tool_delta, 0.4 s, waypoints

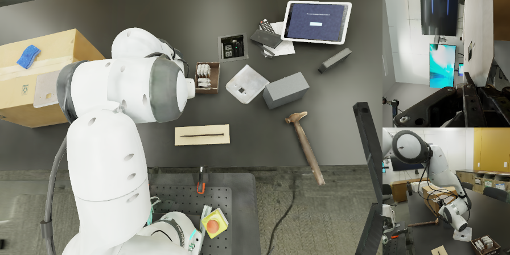R -478 700 359, -99 -11 -8, -11 99 3, 5. Camera 954, -19 94 28, 98 20 0

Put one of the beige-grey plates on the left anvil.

R520567428483468514495
